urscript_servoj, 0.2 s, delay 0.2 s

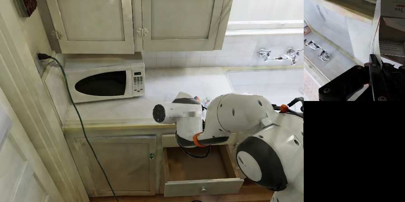R joints 7 6 -14 -127 -70 125 68, 554 -234 223, 12 -81 -57, 52 54 -66, 4. Camera 25 421 1064, 59 -42 -69, -58 -81 0
servoj([0.1200, 0.1047, -0.2474, -2.2090, -1.2226, 2.1762, 1.1819])
rq_move(245)

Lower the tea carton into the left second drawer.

servoj([0.0637, 0.0746, -0.3008, -2.3648, -1.4270, 2.3445, 1.3014])
rq_move(255)
